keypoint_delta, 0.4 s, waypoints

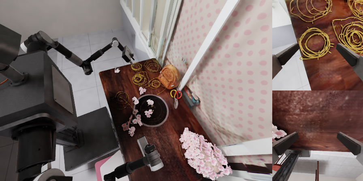R 57 868 48, -3 100 1, 41 2 -91, 82. L -25 892 905, 56 82 -9, -2 -10 -100, 82. Camera 971, 0 85 52, 100 0 0

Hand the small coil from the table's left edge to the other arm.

R500500500500500500500500500 L514514543534480513539462514
